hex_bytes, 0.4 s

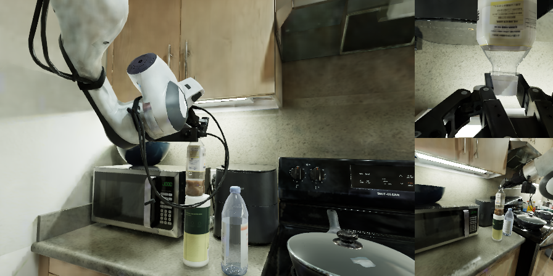R -36 -58 766, 31 36 88, -94 0 33, 31. Camera 364, 0 -6 100, 100 -2 0

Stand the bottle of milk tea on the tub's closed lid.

8187FB7F180681E7FF4CE
